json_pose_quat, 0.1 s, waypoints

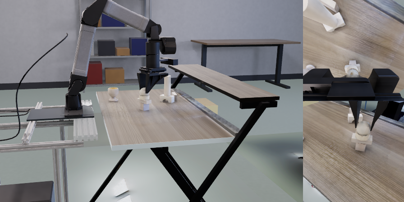R 287 -6 87, 0 -1 -100, 38 -92 1, 38. Camera 21 -1400 382, 20 95 -24, 98 -21 0
{"arm": {"position": [0.287, -0.006, 0.087], "rotation": [0.003, 0.981, 0.195, 0.001], "gripper": 0.038}}

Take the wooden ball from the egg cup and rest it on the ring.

{"arm": {"rotation": [0.005, 0.981, 0.192, 0.003], "gripper": 0.064}}
